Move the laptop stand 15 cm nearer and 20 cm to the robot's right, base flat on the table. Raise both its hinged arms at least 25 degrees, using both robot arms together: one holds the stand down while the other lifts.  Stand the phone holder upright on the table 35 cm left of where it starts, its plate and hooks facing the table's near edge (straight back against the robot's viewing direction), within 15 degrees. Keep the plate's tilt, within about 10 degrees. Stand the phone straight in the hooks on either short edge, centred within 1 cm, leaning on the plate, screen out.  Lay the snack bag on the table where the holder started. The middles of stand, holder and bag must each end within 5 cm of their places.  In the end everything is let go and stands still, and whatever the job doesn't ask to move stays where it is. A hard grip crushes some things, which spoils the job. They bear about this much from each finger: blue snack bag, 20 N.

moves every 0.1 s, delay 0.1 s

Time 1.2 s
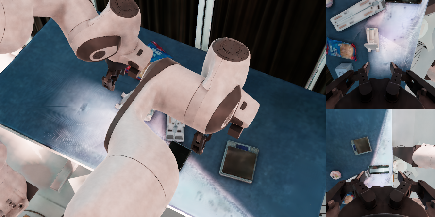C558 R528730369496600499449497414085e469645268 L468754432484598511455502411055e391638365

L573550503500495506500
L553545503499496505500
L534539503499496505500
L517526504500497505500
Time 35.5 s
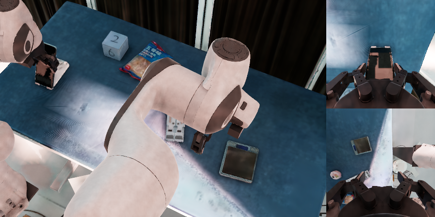C558 R528730369496600499449497414085e469645268 L399784470505599512409500541075e383640385

L500499499500500500507
L499499498
L499500497
L499500497
L499500497
L499500498
L500500498
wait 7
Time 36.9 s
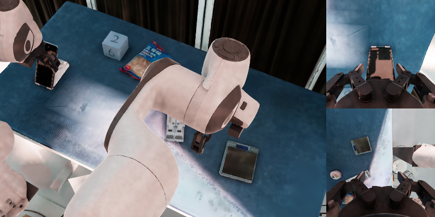C558 R528730369496600499449497414085e469645268 L399784470505599512409500541085e383640385

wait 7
L496493492
L492486484
L493476471499499500500
L496468461498498500500
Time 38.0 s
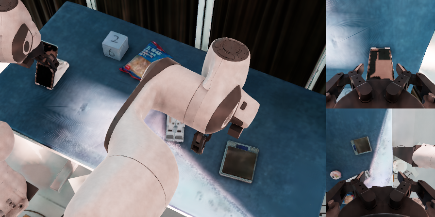C558 R528730369496600499449497414085e469645268 L398783467505599512409499541085e383639381

R497508507500505500500 L522466457494495502500
R495515514500510500500 L548467456490492503500
R490531528500520499500 L571471460487489504500
R486544541500527499500 L582476466484488505500
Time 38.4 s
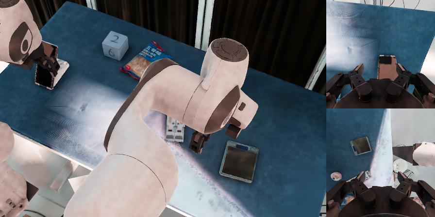C558 R527732371497600499444498417085e470644270 L404774455502600504407501536085e383637367

R483557552499534499500 L587481477481487505500
R482565557499538500500 L591486487478487505500
R483569561499541500500 L595493497474486503500
R484570563499543500500 L599501505471486502500
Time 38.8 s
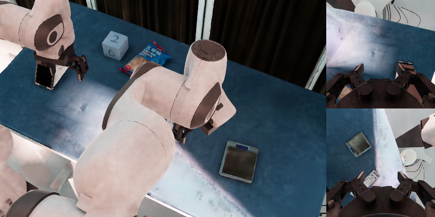C558 R521746384499600501420500440085e474640283 L428766445495599488403498525085e387638365

R484570565499543501500 L603507510468485501500
R483569568499543501500 L605510513466485501500
R485566565500540501500 L602511514467485500500
R487564562500537501500 L598511514468486500500
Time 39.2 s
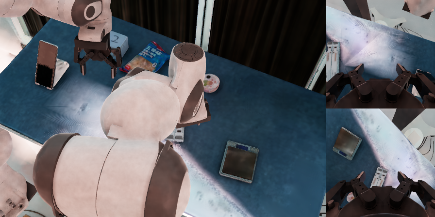C558 R514765399501600500402501479085e483638305 L454764444495592461401499511085e394642387

R492556547500526502500 L583510513473488500500
R497548535500517502500 L569508512478491500500
R501532523501509502500 L547506511485494499500
R503518516501505501500 L531504509490496498500
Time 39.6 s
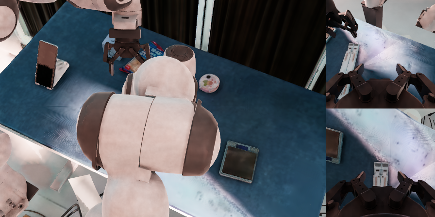C558 R511781410500600499400500504085e494641324 L474765445497581441400498501085e402654407

R504507512501503500500 L520502507494497497500
R505502510 L514500505495497497500
R505501509 L512500504496497497500
R504502508 L511501503496498497500
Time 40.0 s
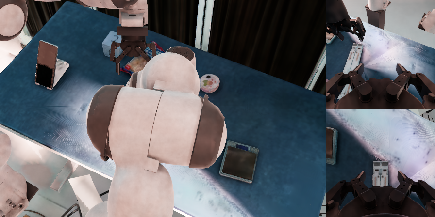C558 R510784412499600499400500507085e497643328 L478766447498579438400498500085e404658412

R504503506 L509502503497498498500
R503503504 L506503502497499498500
R502503503 L503502502
R501502501
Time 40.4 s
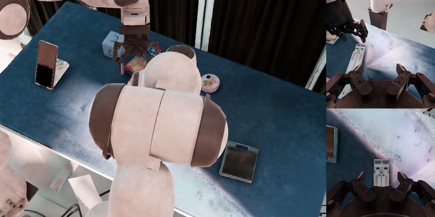C558 R511784413500600499400500508085e498643328 L480766447501577436400500499085e405660414

hold
hold
L499498498
L499499498
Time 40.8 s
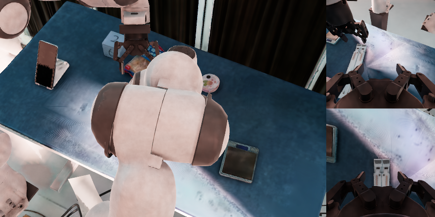C558 R512785414500600500400500508085e498643329 L481766448501576435400500498085e405661415

L498499499
L498500499
L498500499
L498500499
L498500499
L498500499
L498500499
L498500499
L498500499
L498500499
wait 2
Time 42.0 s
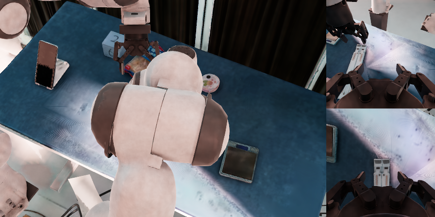C558 R512784414500600500400500508085e498643329 L481766447501576435400500498085e404661415

hold
hold
hold
hold
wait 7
